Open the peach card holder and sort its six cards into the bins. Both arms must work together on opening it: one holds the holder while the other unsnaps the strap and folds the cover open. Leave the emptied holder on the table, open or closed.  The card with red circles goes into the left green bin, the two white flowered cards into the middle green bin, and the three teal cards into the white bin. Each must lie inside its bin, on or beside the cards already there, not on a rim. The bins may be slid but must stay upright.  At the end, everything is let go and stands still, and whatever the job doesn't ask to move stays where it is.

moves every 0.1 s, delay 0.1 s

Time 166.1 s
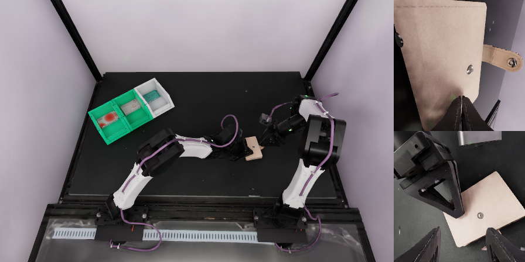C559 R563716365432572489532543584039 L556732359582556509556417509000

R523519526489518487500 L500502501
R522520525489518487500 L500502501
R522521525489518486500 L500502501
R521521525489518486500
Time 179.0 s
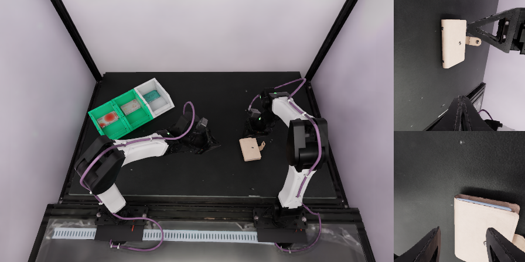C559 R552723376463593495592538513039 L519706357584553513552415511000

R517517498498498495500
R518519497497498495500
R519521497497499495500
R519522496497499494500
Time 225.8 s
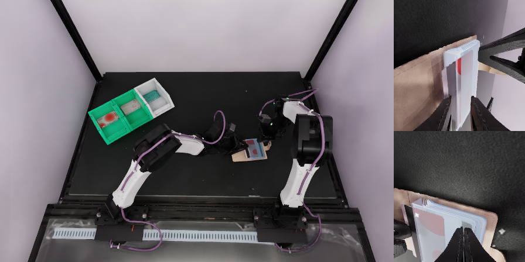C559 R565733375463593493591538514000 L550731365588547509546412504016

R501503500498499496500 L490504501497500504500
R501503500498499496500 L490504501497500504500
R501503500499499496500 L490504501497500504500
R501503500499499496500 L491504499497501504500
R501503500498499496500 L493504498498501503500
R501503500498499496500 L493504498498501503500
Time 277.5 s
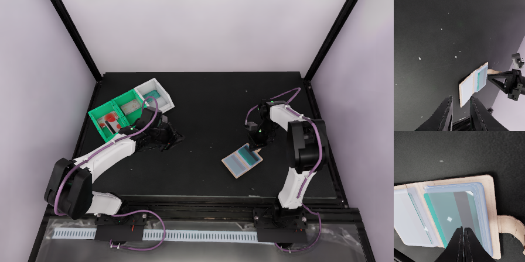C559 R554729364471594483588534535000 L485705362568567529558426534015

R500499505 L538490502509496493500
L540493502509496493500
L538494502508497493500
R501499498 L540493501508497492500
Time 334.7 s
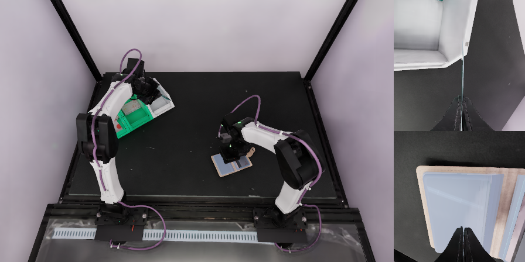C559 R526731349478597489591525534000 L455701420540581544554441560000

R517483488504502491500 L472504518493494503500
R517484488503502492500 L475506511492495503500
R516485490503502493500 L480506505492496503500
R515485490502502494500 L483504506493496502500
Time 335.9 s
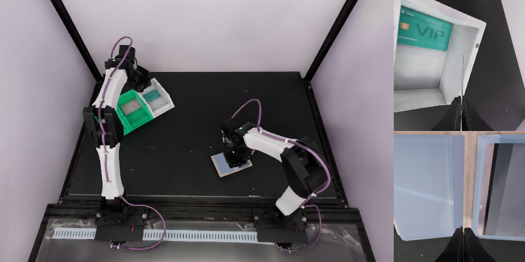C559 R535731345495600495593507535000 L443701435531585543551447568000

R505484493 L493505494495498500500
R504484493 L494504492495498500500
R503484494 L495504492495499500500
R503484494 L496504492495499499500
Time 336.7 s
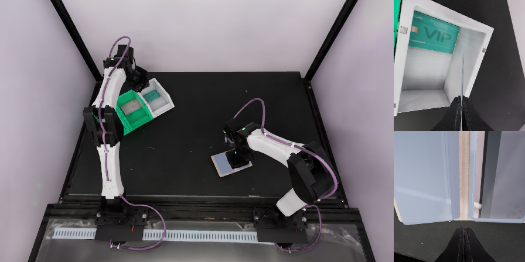C559 R536727342496600495594506534000 L440702433530587540550450571000

R498499503
R497499504
R497499504
R497499504
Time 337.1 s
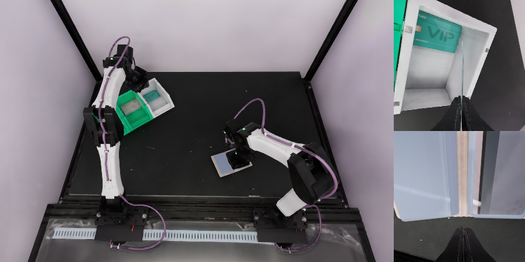C559 R537727342496600494594506533000 L440702433530587539550451571000

R497499504
R497499504
R498500503
hold
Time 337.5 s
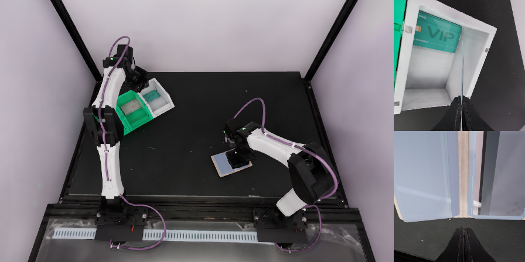C559 R536727343496600495594506534000 L440702433530587539550451571000

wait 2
R499509499500500498500 L503515501495500503500
R499517499501500497500 L504530502490500507500
R499521499501500497500 L505542501485500510500
R501523499501501497500 L507549494482500511500
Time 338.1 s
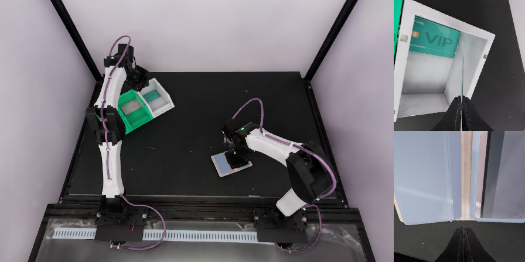C559 R535729343496600496594505534000 L440707438526589538551454572000

R505520497500501497500 L507537485483500509500
R507520495500501497500 L504529479486500506500
R507520495 L499517483491499504500
R507518494 L498508492496499503500
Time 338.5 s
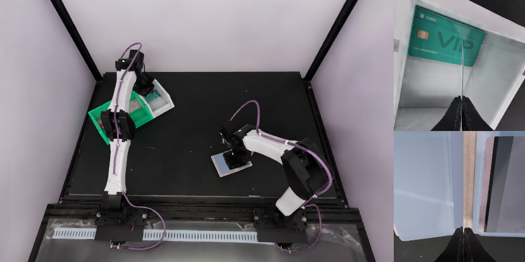C559 R535732344497600497594504534000 L442718435521594527554466577000

R509515495499499497500 L499513494497499502500
R510512496499497498500 L501516495
R511510496499496498500 L501507498
R512510495498496498500 L500500502503499501500
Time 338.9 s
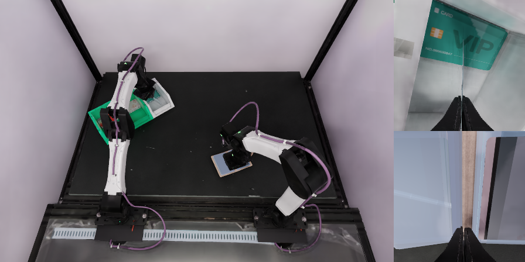C559 R535734344497600498593504535000 L442723433520595522554470578000

R514510495498495497500
R516510495498494497500
R516510495498494497500
R517510495498494497500
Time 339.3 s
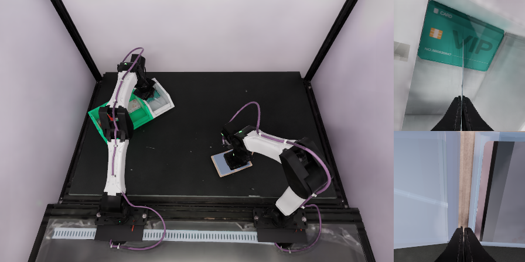C559 R536734345497600498592504539000 L442723434520595524554469578000

R518509495498493497500
R517509495498493498500
R514509494498495498500
R511508493498496498500
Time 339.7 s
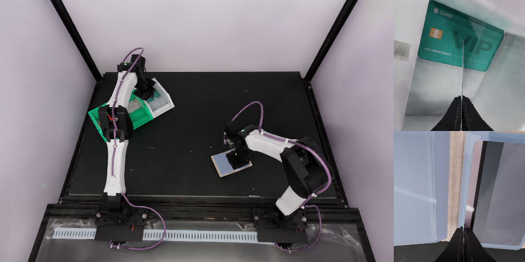C559 R538734346497600497590503543000 L442723434520595525554469578000

R509508492498497498500
R509508492498498498500
R509508492498499498500
R508506493
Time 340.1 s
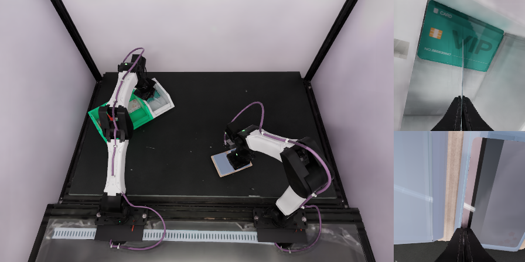C559 R539735345497600497589503545000 L442723434519595525554469578000

R507506493
R507506494498500498500
R507506493498500497500
R507506493498500497500
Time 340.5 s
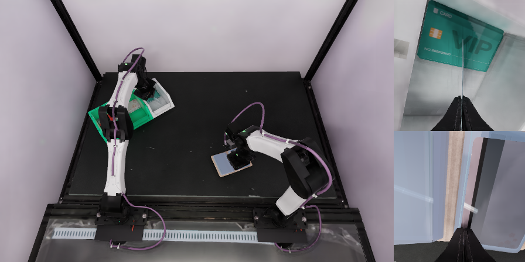C559 R539735345497600498589504546000 L442723434519595525554469578000

R507506493497500497500
R507506494497500497500
R507505494497500497500
R507506493497500497500
R507506494497500497500
R507505494498501498500
R505500493498501498500 L500500499500500500516
R503496491498501498500 L500500499500500500516
R499494489498501498500 L499485499504501497512
R494493486498501498500 L501463503510501493500
R491494484498501498500 L500447502513501491500
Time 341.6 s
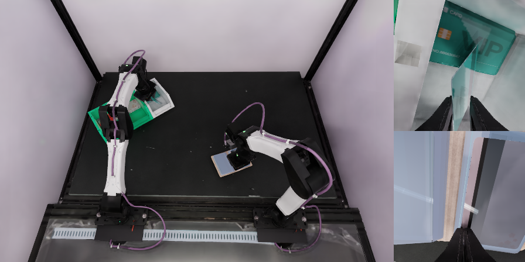C559 R539735345498600499589502546000 L441726432518596523554471579015

R487496483497501499500 L502435503516501489500
R489496487 L502443509516501489500
R492499494499503501500 L509450502516502488500
R495503498500503501500 L518458494516504487500
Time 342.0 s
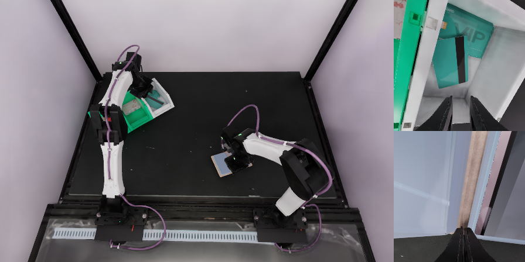C559 R537735341500600496588501547000 L440712430522592532552461576015

R496506500 L530468483513506487500
R495507502 L537465483515508488500
R494506504501502502500 L540465489516508488500
R494506504501502502500 L546470486515509489500
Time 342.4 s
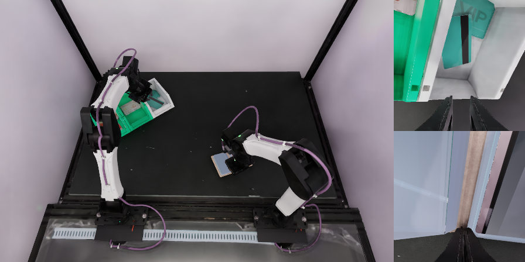C559 R538736340501600495589501546000 L445709420528589535552455572015

R494506504501502502500 L547474483514509488500
R494505504501502502500 L544476482513508489500
R496505506501502502500 L543474481513508488500
R499505508501502502500 L544472483513508488500
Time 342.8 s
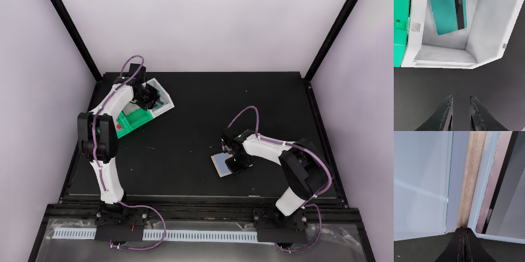C559 R538736340501600495589501546000 L455708410535586537555449566015

R501505509501502502500 L544473482512508488500
R503505510 L545474480512508488500
R505505512 L545476478511508488500
R507505513 L544476478511508488500
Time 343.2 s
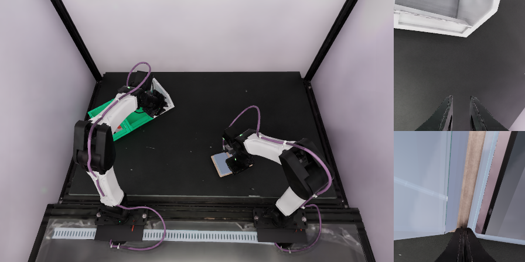C559 R538736340498600493589505545000 L465706401541582540557443560015

R509505515503501499500 L544475478511508488500
R511505516504501498500 L544475478511508488500
R513505517504501497500 L543476478510508488500
R512499517505501496500 L544478477510508488500
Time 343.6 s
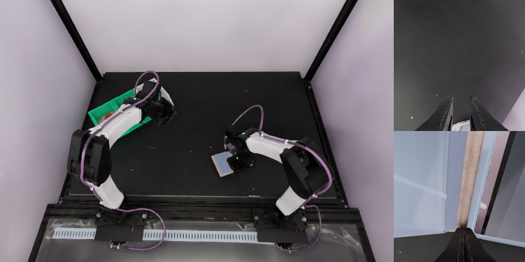C559 R538736341495599491589509545000 L475704390548578541557437553015

R512494516506501495500 L543479477510508488500
R510490514506501494500 L541481477510508488500
R510485516505501495500 L541482478510507489500
R510480518505501497500 L541483478509505489500
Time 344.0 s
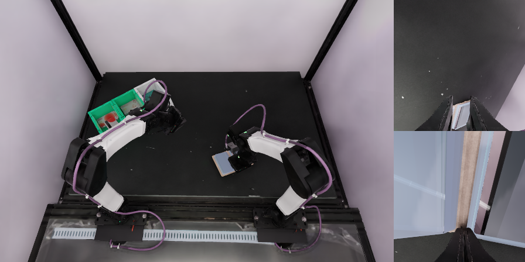C559 R540736341495599491589508546000 L485703380555573540557432545015

R509478519505501498500 L536484483508504490500
R509476524502500503500 L536487483508503489500
R508475529500499508500 L536489483508502489500
R505476530500498511500 L533489484508502490500
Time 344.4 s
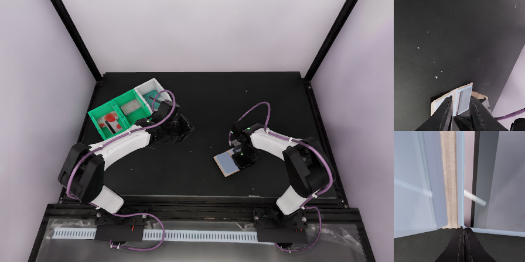C559 R546733346497600492590506543000 L494705371560570540557428541015

R503479527498497513500 L536489482508503489500
R500482522495495516500 L536488483508502488500
R496482520495495515500 L533488486508502489500
R495485522496496515500 L535489483507502488500
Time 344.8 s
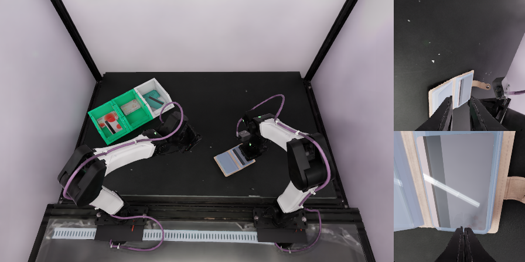C559 R551730353489599488589515542000 L502708362563567539556426537015

R491489520497496514500 L537489482508502488500
R489491517498497512500 L534490484507502488500
R489494518499498512500 L536492482507503488500
R489494519499499512500 L535493485506502489500
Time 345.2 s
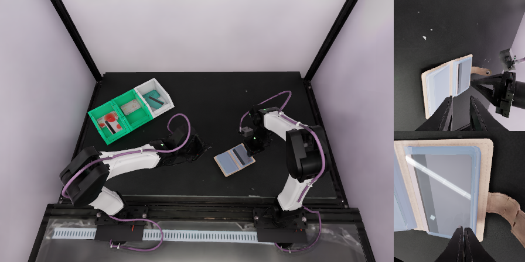C559 R552731356483597483587523543000 L509709355568562540553421532015

R489494520499499513500 L534496484506502490500
R488492518500500511500 L527497490504502491500
R488490513501500509500 L523497493503501492500
R487487510502500507500 L521495495503501492500
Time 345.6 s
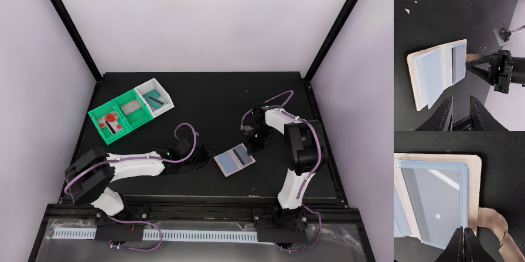C559 R552734359477595480586529542000 L515711349571558540550418529015

R488486511503500507500 L522496493503501493500
R488486511503500506500 L521497491503502493500
R489486511503500506500 L518498494502502494500
R490488509502500505500 L517498495502502494500
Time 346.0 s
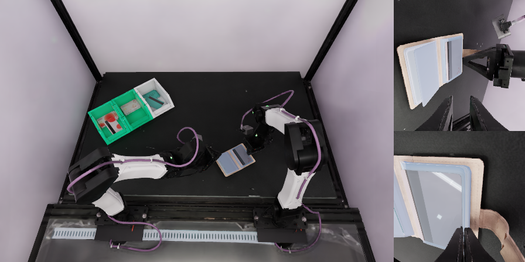C559 R551732360475595481585531543000 L519711346573555541548417527015

R493492504501500504500 L517497495502502494500
R496496500 L517497494502502494500
R499499499 L516498494502502495500
L514497496501502495500
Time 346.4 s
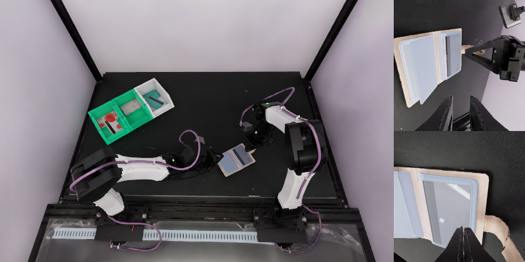C559 R549730361471594482584534543000 L521712345574554541547416526015

L512496499501501495500
L510496500501501495500
L510496500501501496500
L510497499501502496500
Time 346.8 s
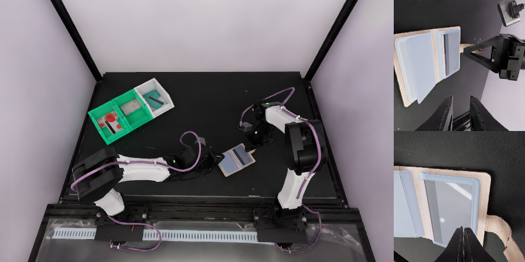C559 R549730361471594482584534543000 L521712344574553541546415526015

L510497499501502496500
L509497499500502497500
L507495499500502497500
L505494499500502497500
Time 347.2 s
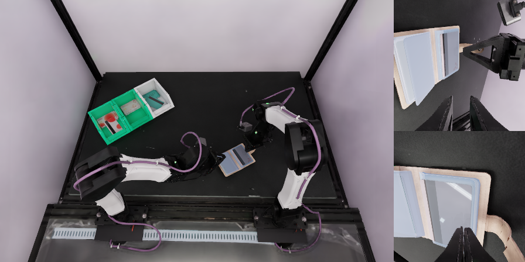C559 R549730361471594482584534543000 L523712344575552541545415525015

L505494499
L504496499
L502498499
L502498499
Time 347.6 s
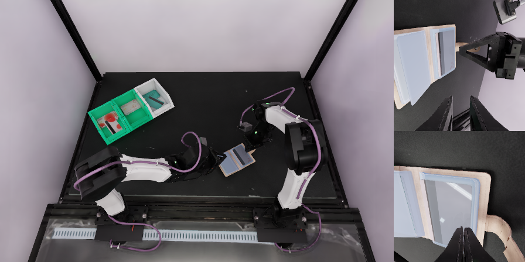C559 R549730361471594482584534543000 L523711344576550541544413524015

L501499500
hold
hold
hold
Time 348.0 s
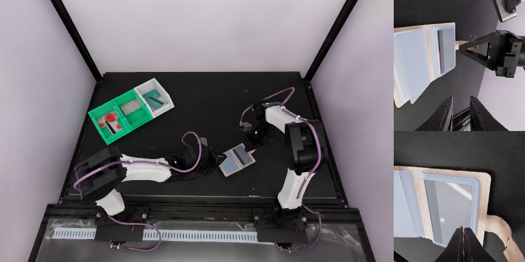C559 R549730361471594482584534543000 L524711344577550540544413524015

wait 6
R504502499500501499490 L503507503
R507504498500502499500 L507514506
R507507498 L509520509
R505509497 L509519509501501500500
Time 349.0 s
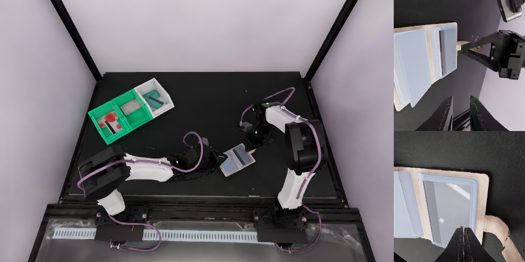C559 R550730362471594483584533543000 L525716345576552540545415525015

R504509494 L509510507
R502510492 L509503508502501497500
R502511490 L508500509503501497500
R502511490 L506501509502501497500
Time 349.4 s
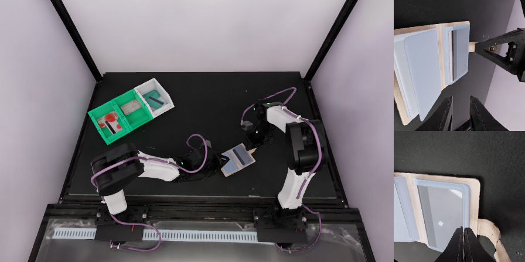C559 R550731363471595485584532543000 L528720345576552538546415526015

R503511490497500500500 L504503508
R503512490497500500500 L503503508
R503514489496500500500 L502501507
R502516489496500499500 L501498506
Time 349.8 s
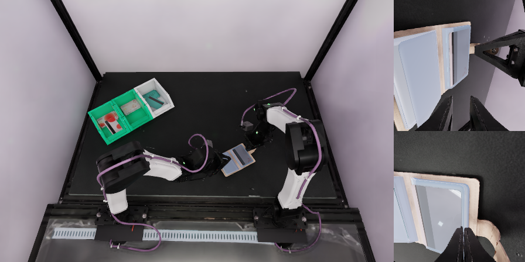C559 R551732363471595485584532543000 L529723347577552538545415526015

R502514489496500499500 L500496505
R502514489496500499500 L500496505
R502512488495501499500 L499496505
R502512488495501499500 L499497505
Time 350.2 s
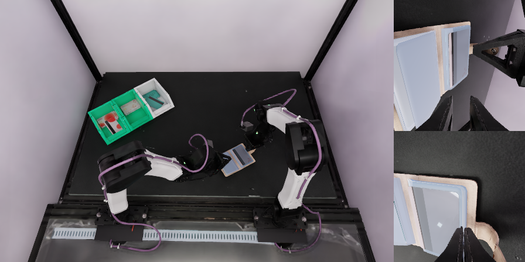C559 R551732363471595486584532544000 L529722347577551538545414526015

R502512488495501499500 L499498504
R502512487495501499500 L499498502
R501510489495501500500
R501506493496501500500
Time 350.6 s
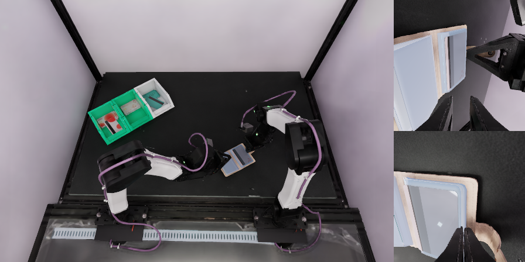C559 R551734362472595485584532543000 L529722348577550539544414524015

R501504496
R500503496
R500503496
R500503496
R500503496
R500503496
R500503496
